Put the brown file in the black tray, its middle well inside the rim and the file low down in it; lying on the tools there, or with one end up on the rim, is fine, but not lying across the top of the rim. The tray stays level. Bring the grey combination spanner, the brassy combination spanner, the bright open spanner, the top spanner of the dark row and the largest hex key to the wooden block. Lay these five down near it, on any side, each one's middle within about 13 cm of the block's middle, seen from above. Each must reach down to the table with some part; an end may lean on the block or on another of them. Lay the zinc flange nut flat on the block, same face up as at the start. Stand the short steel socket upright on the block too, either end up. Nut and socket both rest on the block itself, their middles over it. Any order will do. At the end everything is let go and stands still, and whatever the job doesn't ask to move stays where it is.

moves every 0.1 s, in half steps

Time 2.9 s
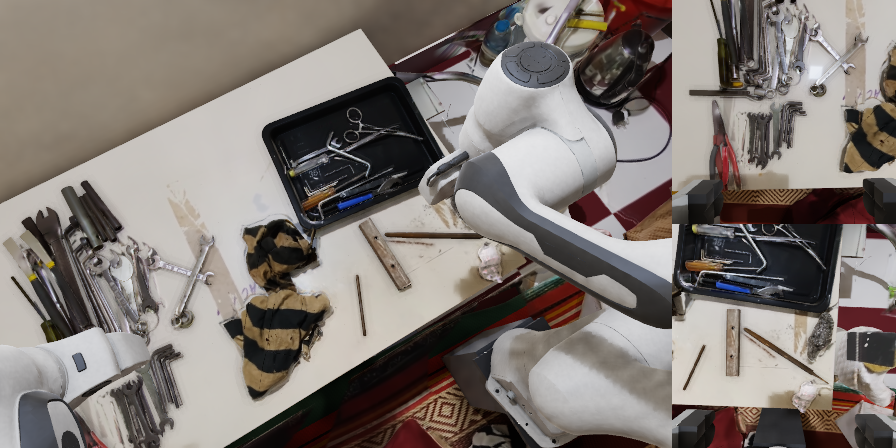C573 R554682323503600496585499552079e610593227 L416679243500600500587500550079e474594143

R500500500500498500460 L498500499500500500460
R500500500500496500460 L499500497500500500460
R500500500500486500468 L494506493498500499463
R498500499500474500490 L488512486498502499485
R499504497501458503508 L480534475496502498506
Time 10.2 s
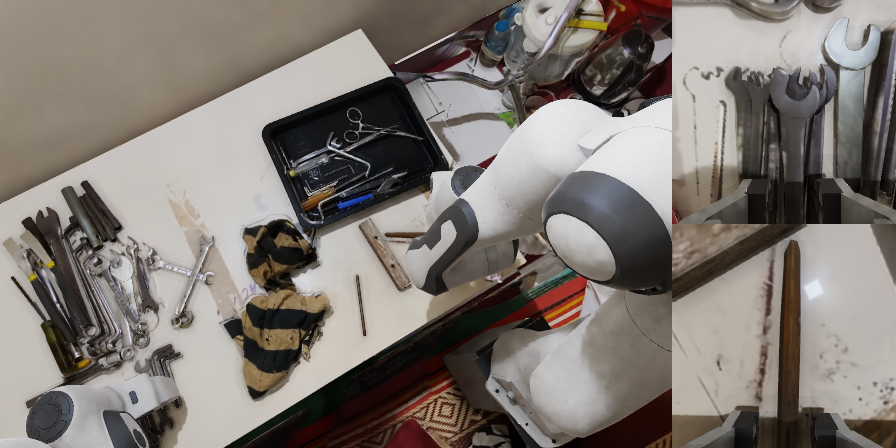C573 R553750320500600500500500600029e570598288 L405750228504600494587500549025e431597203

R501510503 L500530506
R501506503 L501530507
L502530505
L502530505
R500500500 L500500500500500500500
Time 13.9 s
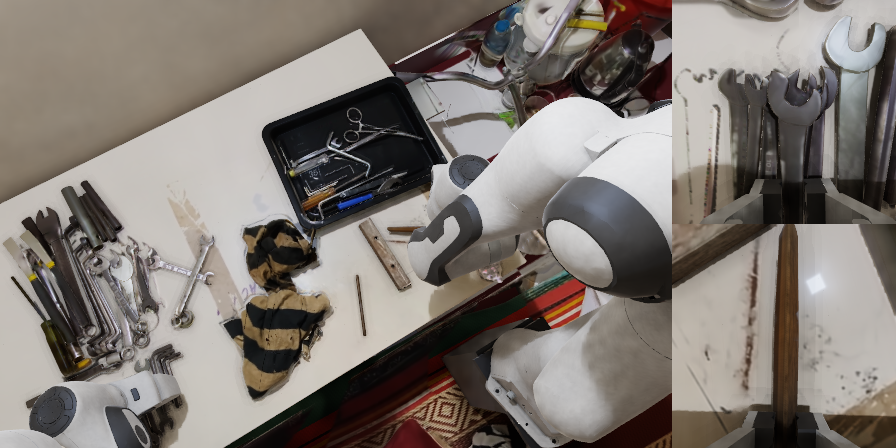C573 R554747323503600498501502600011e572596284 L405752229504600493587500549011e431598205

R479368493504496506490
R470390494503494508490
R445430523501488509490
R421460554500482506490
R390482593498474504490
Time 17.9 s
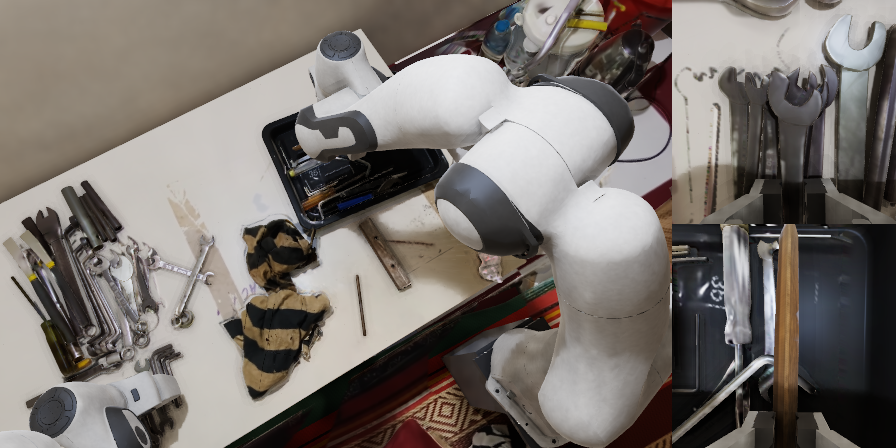C573 R501742377500600500459500591011e551617300 L405752229504600493587500549011e431598205

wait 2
R500506500
R500512500
R500516500
R499522502
R497526503
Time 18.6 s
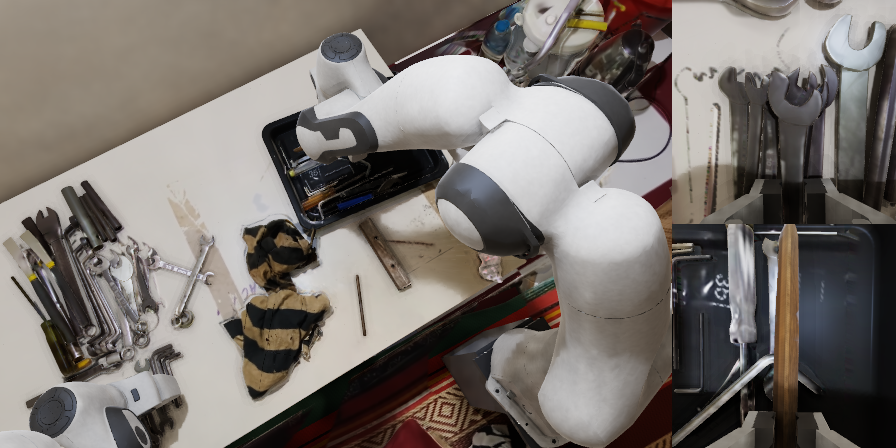C573 R501743376500600499459501591011e551617300 L405752229504600493587500549011e431598205

R496528505
R495532507
R494534508
R494536508
R494536510
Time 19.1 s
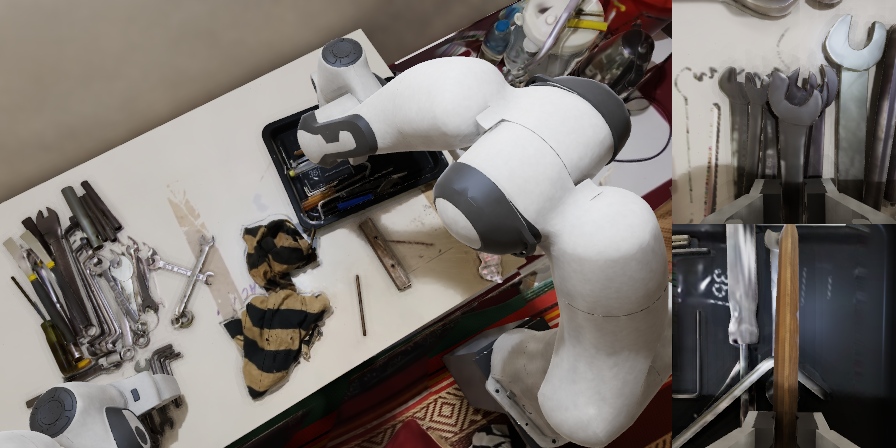C573 R502745375500600499459501591011e551618301 L405752229504600493587500549011e431598205

R494538510
R494536510
R493536512
R493536512
R491536511
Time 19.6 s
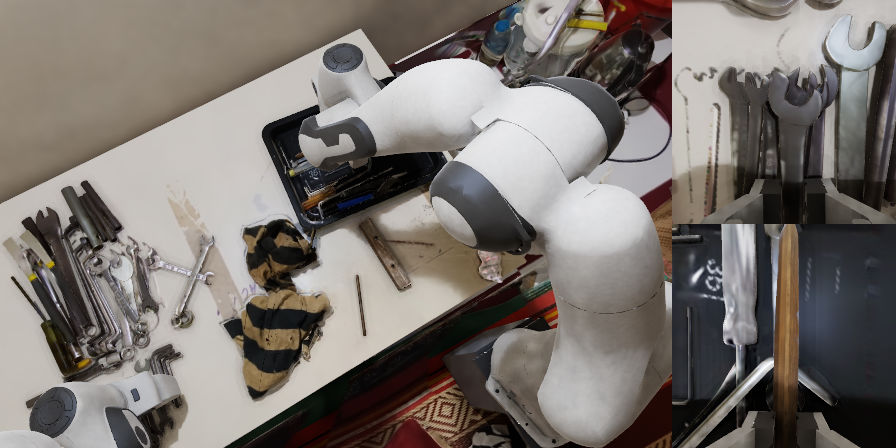C573 R502748375500600500459501591011e550620302 L405752229504600493587500549011e431598205

R490532513
R491530511
R491530511
R491530511
R491530511
R491530511
R500500500
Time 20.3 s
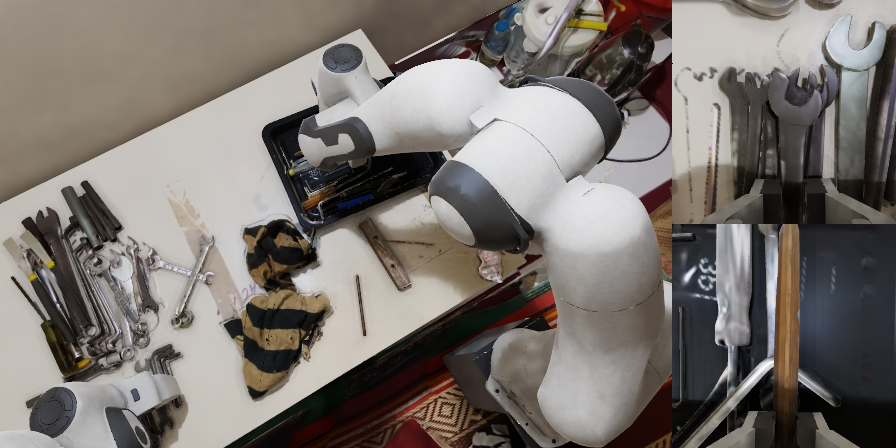C573 R501748376500600500459500591011e550620302 L405752229504600493587500549011e431598205

R500500500
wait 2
R501498498
R501496498
R501496498500500500514
R501496498500500500512
R501496498500500500512
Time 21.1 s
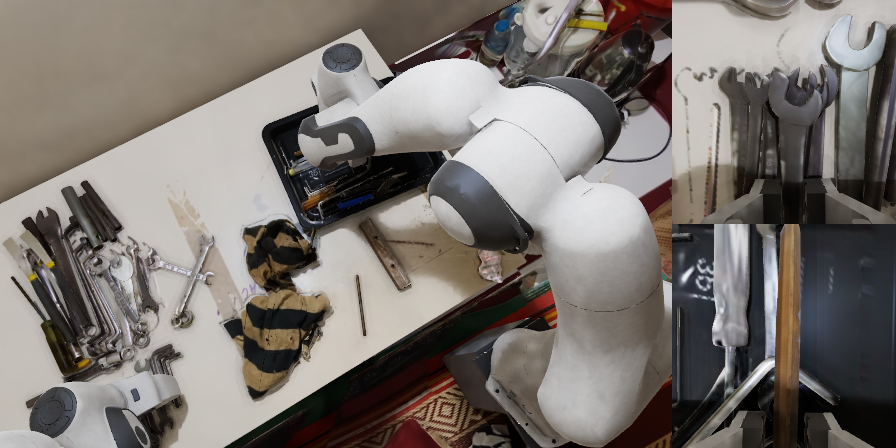C573 R501748376500600500459500591022e550620302 L405752229504600493587500549011e431598205

R501496498
R501496498
R501496498
R501496498
R503494499
R503490499
R501474498 L500494500
R501458498 L500488500
R503422497 L500454500
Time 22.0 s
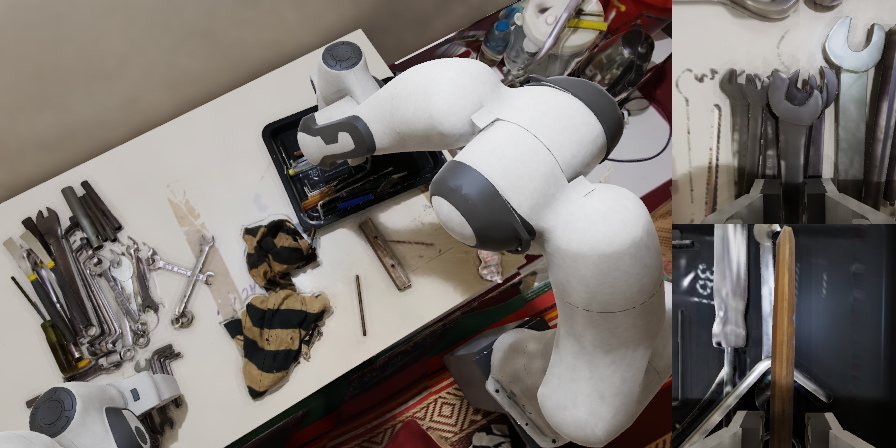C573 R500746377499600501459499591023e551619301 L405751229503600493587500549011e432597203

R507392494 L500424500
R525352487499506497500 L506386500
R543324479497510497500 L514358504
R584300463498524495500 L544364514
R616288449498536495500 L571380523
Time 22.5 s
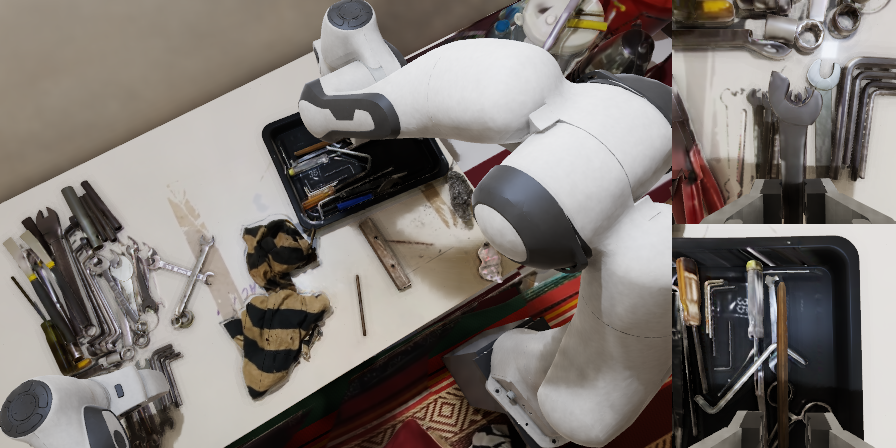C573 R504720377498600500465499594023e561606292 L406734231503600492587501549006e444589187

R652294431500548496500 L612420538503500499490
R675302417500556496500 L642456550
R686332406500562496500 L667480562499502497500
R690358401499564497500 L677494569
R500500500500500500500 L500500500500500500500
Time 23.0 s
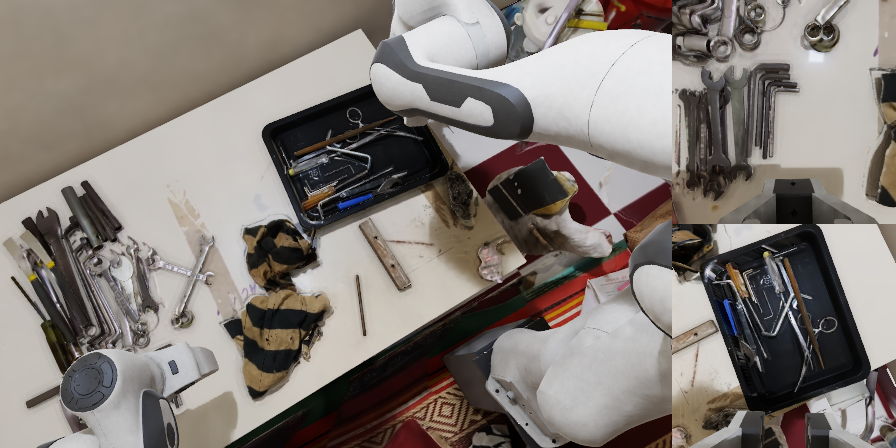C573 R532687367499600500497500600023e584590272 L429726241502600494589501546000e455587175

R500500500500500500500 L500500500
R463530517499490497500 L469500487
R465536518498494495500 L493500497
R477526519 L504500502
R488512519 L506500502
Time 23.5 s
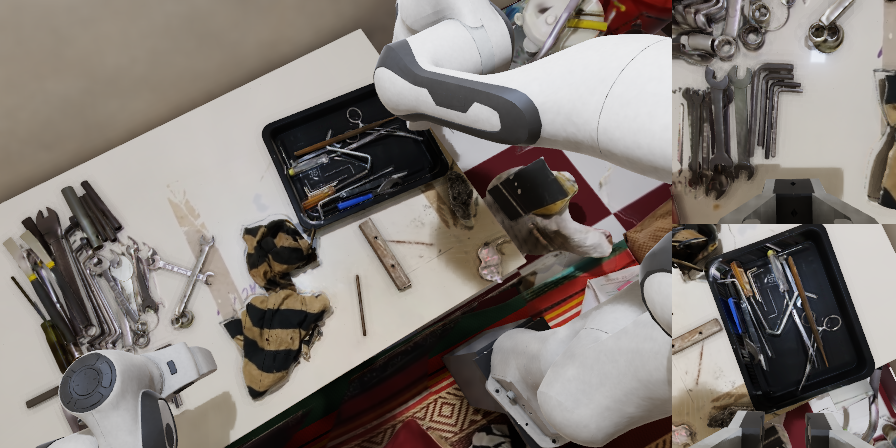C573 R531688367499600500495500600023e585589271 L427726240502600494588501548000e455587175

R491502516 L506500502
R492500514 L504500502
R494500510
R497504507
R498504504
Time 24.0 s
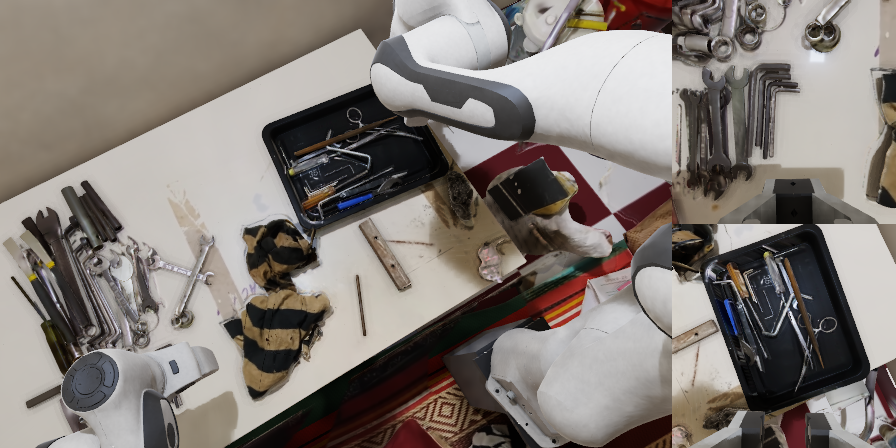C573 R530688368499600500495500600023e584590272 L427726241502600494588501547000e455587175

R499504502
hold
hold
hold
hold
